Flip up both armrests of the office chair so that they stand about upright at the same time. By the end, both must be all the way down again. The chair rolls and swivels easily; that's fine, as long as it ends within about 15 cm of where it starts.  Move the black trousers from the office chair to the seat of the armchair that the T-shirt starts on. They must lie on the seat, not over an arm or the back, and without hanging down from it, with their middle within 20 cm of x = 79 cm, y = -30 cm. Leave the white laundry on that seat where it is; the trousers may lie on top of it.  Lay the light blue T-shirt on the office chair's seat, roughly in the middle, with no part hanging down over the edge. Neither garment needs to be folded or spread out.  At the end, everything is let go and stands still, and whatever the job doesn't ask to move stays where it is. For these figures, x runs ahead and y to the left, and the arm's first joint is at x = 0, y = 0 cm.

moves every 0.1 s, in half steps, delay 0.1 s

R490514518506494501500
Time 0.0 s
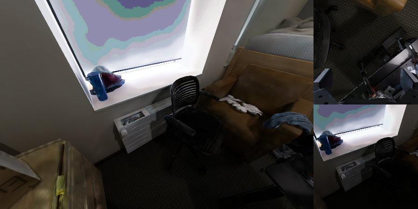C540 R704544343501600499585499448085

R481528537510486501500
R465554566519474503500
R455568583523468503500
R446582599529462504500
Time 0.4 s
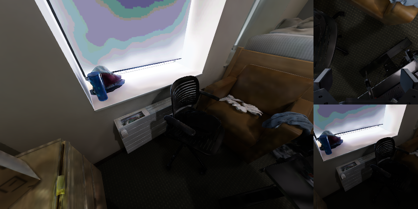C540 R700550351500600508590503457085

R444586603529460504500
R442588603531458506500
R442590603529458506500
R440588602531458504500
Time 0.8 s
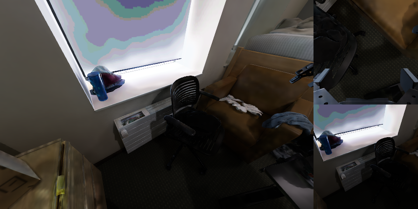C540 R690564370493596527598512482085

R440590604529458504500
R440590602531458504500
R440590602529458506500
R440590600529458504500
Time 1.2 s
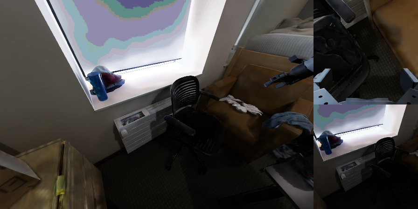C540 R680579390482589543598515511085

R440590602529458504500
R440588602531458504500
R440586602531458506500
R440586602531458504500
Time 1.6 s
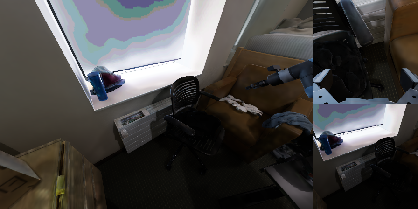C540 R669595410467578552591512539085

R440586604531458504500
R445582595529462504500
R448576588525464504500
R461558564519474503500
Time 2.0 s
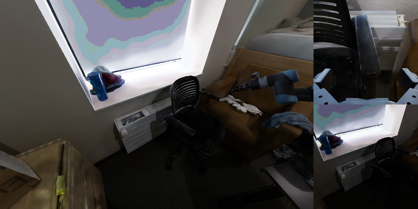C540 R659609428451567556578504562085

R470544547512480502500
R484524518506490501500
R491512505
R497504496
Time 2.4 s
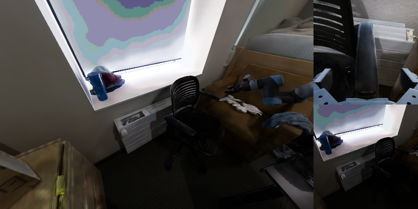C540 R655615437444561556571500571085

R497506496
R497504496
R497504496
hold
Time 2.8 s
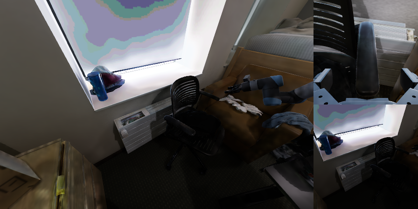C540 R655616436444561556570500571085

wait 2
R498522500498500498491
R498544502495500497491
R495578507493500493491
R493596509493500491500
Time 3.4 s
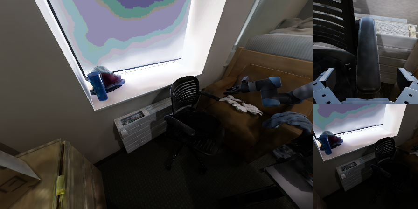C540 R654621436445563554570500571076

R488596514493500493500
R484582518495500495500
R477564525
R474556528
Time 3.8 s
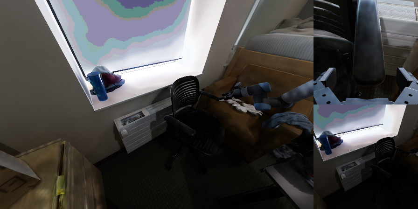C540 R652637439447568552570500571076

R473544526
R477536524498500498500
R486520514498500498460
R495508509500500498460
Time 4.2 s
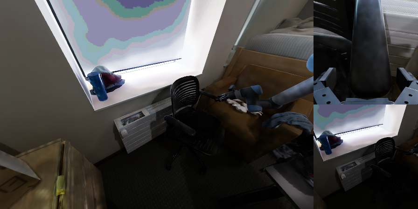C540 R647645443448568551570500571075

R500500502500500500460
R500500502500500500470
R497500496500500500482
R498500498500500500481
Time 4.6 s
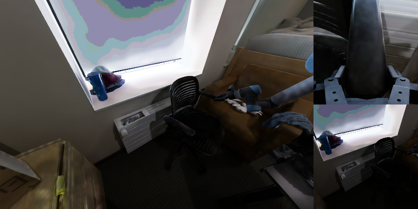C540 R647645443448568551570500571049

R500500498500500500481
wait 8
R500492500
R500484502
R499468504502500502490
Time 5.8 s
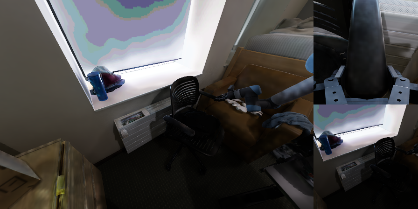C540 R647645443448569551570500571049

R499454506
R495434511505500505490
R494424513507500505490
R485410520509500505490
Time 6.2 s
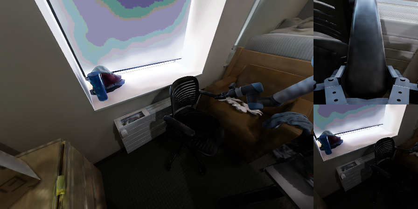C540 R646638444447567551570501571049

R479400525509500505490
R469392535509500505490
R464392542509500507490
R455398549511500505490
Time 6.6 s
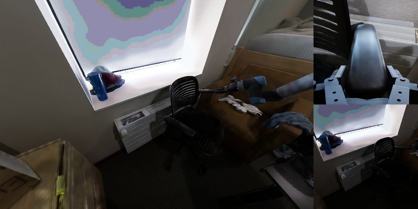C540 R642623448445564554570500571049

R451402554511500506490
R449414554511498505490
R451422552509498505490
R453434549502498498490
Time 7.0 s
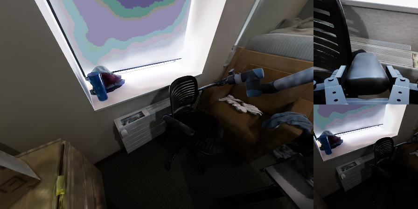C540 R634610456443560556569499572049

R453444549495500491490
R456454547485500482490
R458458544480500477490
R460462542478500475490
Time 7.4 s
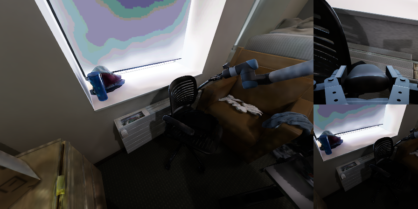C540 R625603464447568551569499573049

R460466542480500475490
R460474542480502475490
R462480542480502475490
R465486539483500478490
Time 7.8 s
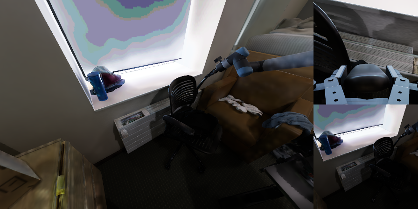C540 R618599470460582540569498573049

R469492537483500482490
R474498530488500486490
R479504525490502489490
R490504516497500494490
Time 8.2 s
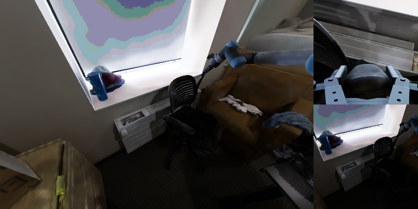C540 R612597476469590531568498573049

R497506508
R504506501
R504508501
R504508501
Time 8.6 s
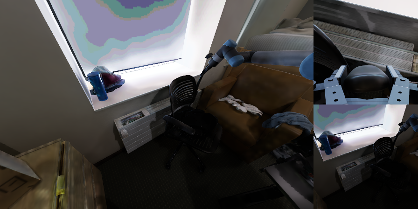C540 R611597477470590531568497573049

R504506501
R504508501
R504508501
R504506501498502498517
R504508501498502498517
R504508501500502500517
R502504502500500500510
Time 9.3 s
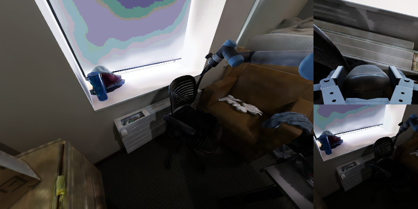C540 R611598477471591530568498573061

hold
R502492502
hold
hold
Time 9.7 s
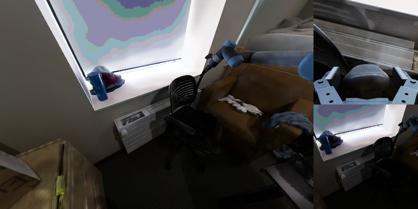C540 R611599477471591530568498573066

R500494502
R500494502
R500496500
R509476493500500500519
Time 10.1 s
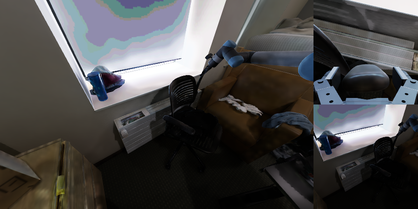C540 R611598477471591530568498573066

R516452484500500500519
R521434465502500502518
R519434449503500504506
R512462411505500507500
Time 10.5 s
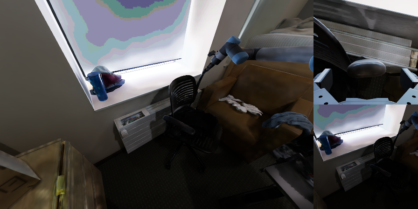C540 R614591473471591530568498573085

R502486387507500509500
R492516362510500511500
R486520359510500513500
R485526355510500513500
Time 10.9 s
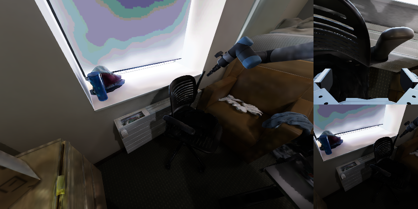C540 R615589453466587535569498573085

R485526353510498513500
R485528353510498513500
R483528353510498513500
R483528353510500513500
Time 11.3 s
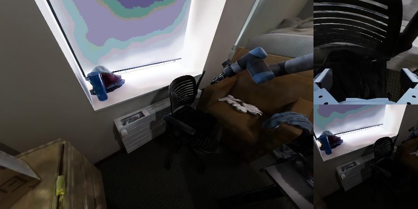C540 R613595427459582540569499573085

R483528353510500513500
R477528356510500513500
R472528359508498511500
R458526365507498507500
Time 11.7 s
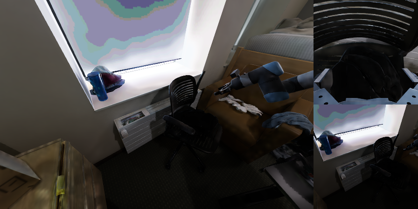C540 R610600401453576545569500572085

R451526368505498505500
R433526374
R426530377
R410532384
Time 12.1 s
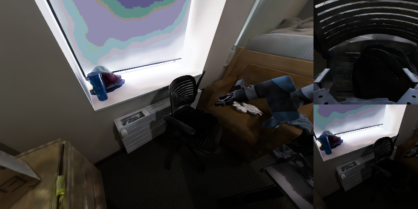C540 R600604377450573547568500573085

R405532386
R399532389498496498500
R399530389
R402530397495496497500
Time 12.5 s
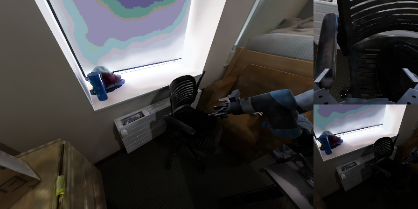C540 R583609357450573546568500574085

R409528404
R431524427
R450518445
R476514473
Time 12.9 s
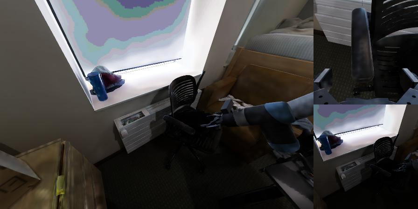C540 R569612342450574545567501574085

R490510487
R499508496
R499506496
R499506496
R500504498
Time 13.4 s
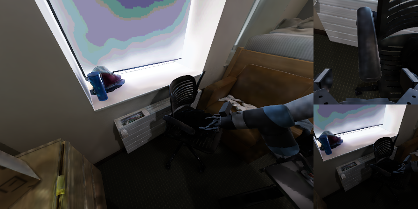C540 R566613340450574544567501574085

hold
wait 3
R495522507497498494491
R492544511493496491491
R485578522488492486492
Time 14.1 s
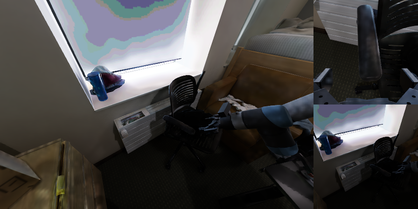C540 R566616340451576543566500575080

R484598529486490484500
R481600533488492484500
R480588529490494487500
R478572527495498493500
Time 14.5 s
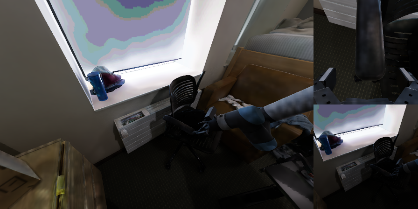C540 R563632344457583534562500578076

R477566525
R479552523
R481544519500500498500
R490524514500500500460
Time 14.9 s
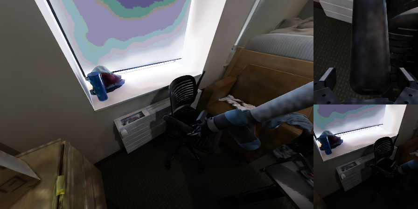C540 R558643348459585532562500579076

R497510507500500500460
R502500502500500500460
R502500502500500500470
R502500500500500500480
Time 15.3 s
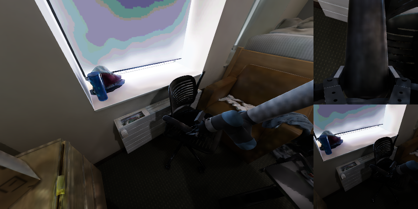C540 R557645349459585533562500579050

R502500500500500500480
R502500502500500500480
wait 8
R500492502
R500484502500500502490
R500468502503500506490
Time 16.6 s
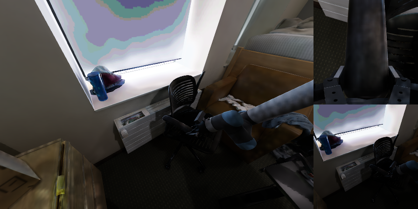C540 R557645349459585532561500579050

R499452504503500508490
R493434509506500511490
R488422512508500511490
R481408519510500515490
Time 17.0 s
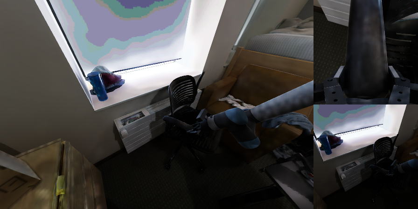C540 R557638350456583534561501579050

R473396526510500517490
R462390534513502518490
R455390539513502518490
R448394548513502518490
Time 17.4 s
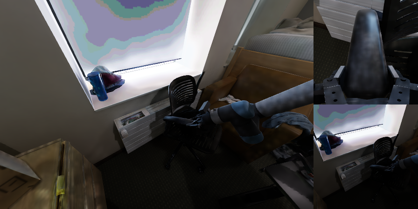C540 R553624353449577538562502579050

R445398550513500518490
R443410551513502518490
R445418550512502516490
R446432548505502507490
